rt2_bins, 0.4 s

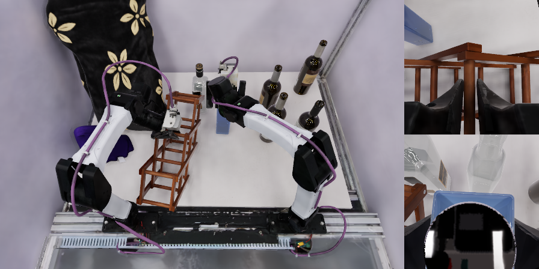R 428 -47 217, 86 -1 -51, -1 -100 -1, 84. L 261 123 224, -7 -81 -59, -97 20 -16, 12. Camera -160 12 968, 49 3 -87, 1 -100 -3

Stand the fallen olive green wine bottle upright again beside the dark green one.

0 128 129 128 128 127 127 122 128 128 128 128 128 128 255
